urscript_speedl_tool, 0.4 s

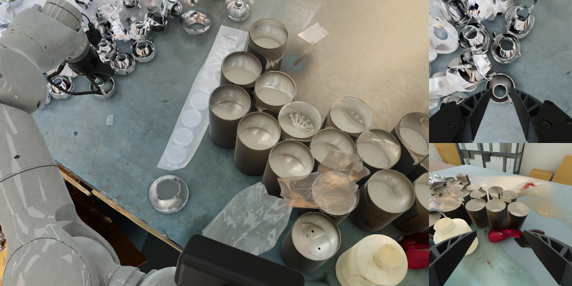R 487 743 89, 0 58 81, 100 -1 1, 89. L -307 935 644, 9 98 18, 92 -1 -40, 44. Camera 989, 0 90 44, 100 0 0

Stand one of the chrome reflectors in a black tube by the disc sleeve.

speedl(in_tool([0.000, 0.000, 0.000, 0.00, 0.00, 0.00]), a=5) # right
rq_move(2) # right
speedl(in_tool([-0.003, -0.001, 0.011, 0.01, -0.01, 0.01]), a=5) # left
rq_move(131) # left
